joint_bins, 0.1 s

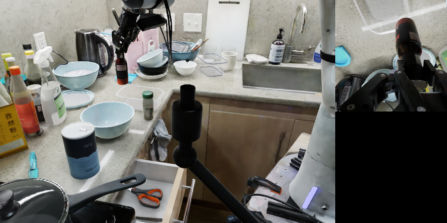R joints 3 19 -4 -102 10 145 -15, 741 1 251, 40 6 -91, -15 99 -1, 33. Camera -28 641 523, 57 -67 -48, -76 -65 0

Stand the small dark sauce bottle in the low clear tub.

125 130 128 128 130 129 125 1
